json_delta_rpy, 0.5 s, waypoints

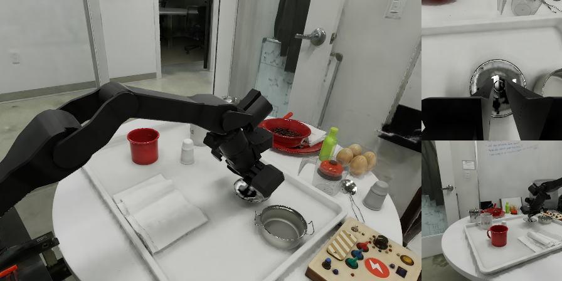R 621 -85 68, 53 -10 -84, -19 -98 0, 13. Camera 158 -357 469, 64 58 -50, 70 -72 6

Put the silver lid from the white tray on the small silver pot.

{"arm": {"position": {"x": -46.9, "y": -70.2, "z": 37.0}, "rotation": {"roll": 0.1, "pitch": 0.8, "yaw": -6.6}, "grip": 0.00}}
